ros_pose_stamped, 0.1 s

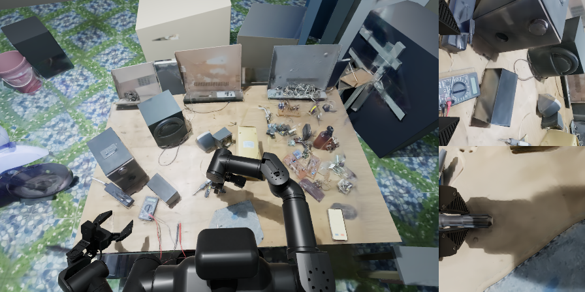R 426 6 24, 3 6 -100, -93 37 -1, 20. L 272 444 156, 75 -33 -58, -41 -91 -1, 108. Camera 43 11 1182, 49 -2 -87, -4 -100 0
right_pose: {position: {x: 0.4265, y: 0.0055, z: 0.0243}, orientation: {x: -0.561, y: 0.827, z: 0.018, w: 0.030}}
right_gripper: {position: 0.0202}
left_pose: {position: {x: 0.2720, y: 0.4443, z: 0.1562}, orientation: {x: 0.868, y: -0.189, z: 0.451, w: 0.090}}
left_gripper: {position: 0.1078}

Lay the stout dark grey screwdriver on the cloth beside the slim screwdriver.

right_gripper: {position: 0.0066}
